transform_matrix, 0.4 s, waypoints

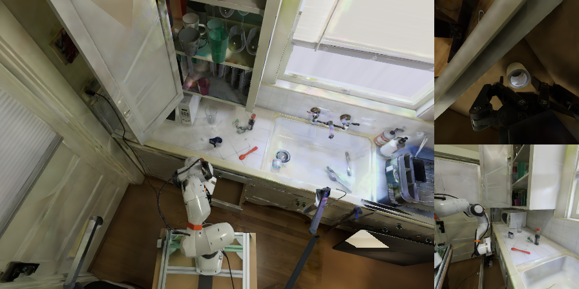R 444 67 -325, 6 -9 -99, 87 50 1, 78. Camera -95 -33 1493, 45 -1 -89, 0 -100 1
matrix: -0.497 0.866 0.062 0.444 0.861 0.501 -0.093 0.067 -0.112 0.007 -0.994 -0.325; gripper: 0.078

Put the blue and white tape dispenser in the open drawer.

matrix: -0.505 0.862 0.032 0.425 0.857 0.506 -0.095 0.069 -0.098 -0.021 -0.995 -0.165
